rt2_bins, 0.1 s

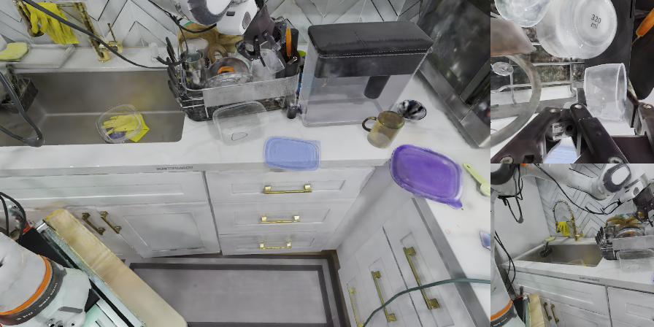R 743 -109 182, 43 -14 -89, 68 -60 42, 38. Camera 163 -448 569, 49 36 -79, 59 -81 0

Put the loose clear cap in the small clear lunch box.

0 128 128 128 128 128 128 146
